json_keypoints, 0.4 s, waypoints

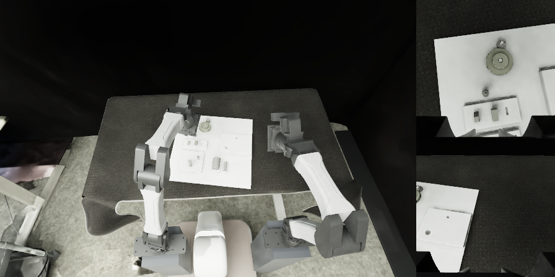R 320 -224 180, 71 0 -70, 0 -100 0, 42. L 447 122 97, 43 -17 -89, -31 -95 3, 32. Camera -164 48 996, 55 -1 -84, -5 -100 -3
{"right": {"points": [234.2, -224.4, 263.8, 320.1, -193.3, 180.0, 319.8, -255.5, 179.7]}, "left": {"points": [395.6, 142.5, 203.4, 438.6, 97.5, 97.5, 454.9, 146.8, 96.0]}}

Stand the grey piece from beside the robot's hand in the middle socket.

{"right": {"points": [234.2, -224.3, 263.7, 320.1, -192.8, 179.9, 319.8, -255.9, 179.7]}, "left": {"points": [375.2, 219.4, 219.0, 403.0, 161.1, 114.0, 438.5, 205.3, 114.2]}}
